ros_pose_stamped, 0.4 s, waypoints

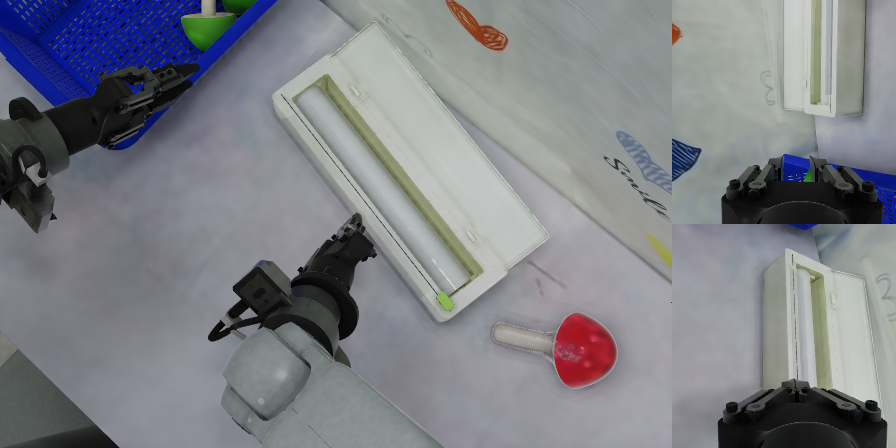R 494 -71 89, 61 23 -76, 79 -16 59, 1. L 469 160 188, 85 -16 -50, -49 8 -87, 31. Camera 352 -167 1074, 12 11 -99, 67 -74 0
right_pose: {position: {x: 0.4943, y: -0.0712, z: 0.0891}, orientation: {x: 0.689, y: 0.637, z: 0.322, w: 0.130}}
right_gripper: {position: 0.0008}
left_pose: {position: {x: 0.4692, y: 0.1596, z: 0.1882}, orientation: {x: -0.555, y: 0.663, z: -0.387, w: 0.321}}
left_gripper: {position: 0.0309}

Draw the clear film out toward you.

right_pose: {position: {x: 0.4792, y: -0.0687, z: 0.0837}, orientation: {x: 0.681, y: 0.638, z: 0.330, w: 0.141}}
right_gripper: {position: 0.0000}
left_pose: {position: {x: 0.4693, y: 0.1597, z: 0.1882}, orientation: {x: -0.555, y: 0.663, z: -0.386, w: 0.321}}
left_gripper: {position: 0.0304}
